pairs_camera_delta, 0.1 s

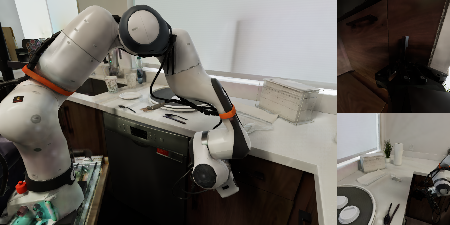R 258 238 847, 45 17 87, 27 -96 5, 14. Camera 432, 0 -92 -39

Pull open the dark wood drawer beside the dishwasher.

position x=-22 y=+14 z=-33 rotation rx=-0.1 ry=+0.3 rz=-0.1 grip=-14
